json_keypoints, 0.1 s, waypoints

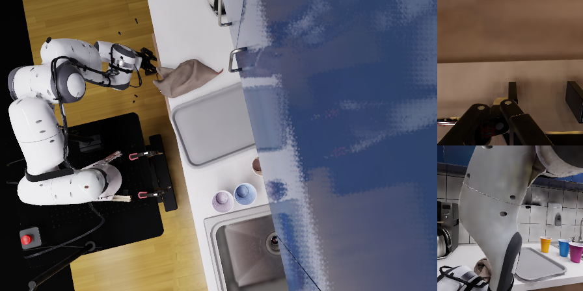R 330 529 40, 58 -2 -81, 4 100 1, 50. Camera 515 -38 1362, 2 6 -100, 97 -23 0
{"arm": {"points": [259.3, 531.3, 136.8, 328.2, 494.5, 39.3, 330.8, 564.0, 39.7]}}

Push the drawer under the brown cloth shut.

{"arm": {"points": [292.4, 531.8, 126.0, 363.5, 494.9, 30.1, 364.8, 564.6, 29.5]}}
